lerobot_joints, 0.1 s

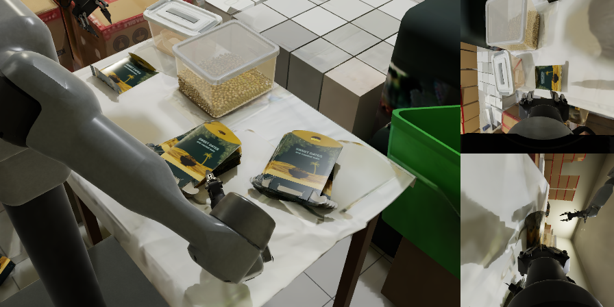R joints -20 30 -77 80 -56 4 51, 380 -115 60, 40 90 -19, -9 25 96, 5. L joints -4 -2 54 -104 2 22 49, 439 479 174, 38 5 -93, -92 -10 -38, 59. Camera -142 -837 1033, 45 54 -71, 77 -64 0
{"right_j1.pos": -20.3, "right_j2.pos": 29.6, "right_j3.pos": -76.5, "right_j4.pos": 79.6, "right_j5.pos": -55.6, "right_j6.pos": 4.0, "right_j7.pos": 50.9, "right_grip.pos": 6, "left_j1.pos": -4.2, "left_j2.pos": -1.9, "left_j3.pos": 53.5, "left_j4.pos": -104.3, "left_j5.pos": 2.1, "left_j6.pos": 22.5, "left_j7.pos": 48.6, "left_grip.pos": 66}

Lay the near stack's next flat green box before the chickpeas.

{"right_j1.pos": -17.2, "right_j2.pos": 24.6, "right_j3.pos": -75.9, "right_j4.pos": 86.8, "right_j5.pos": -55.9, "right_j6.pos": 5.2, "right_j7.pos": 47.5, "right_grip.pos": 0, "left_j1.pos": -4.2, "left_j2.pos": -1.9, "left_j3.pos": 53.5, "left_j4.pos": -104.3, "left_j5.pos": 2.1, "left_j6.pos": 22.5, "left_j7.pos": 48.6, "left_grip.pos": 66}
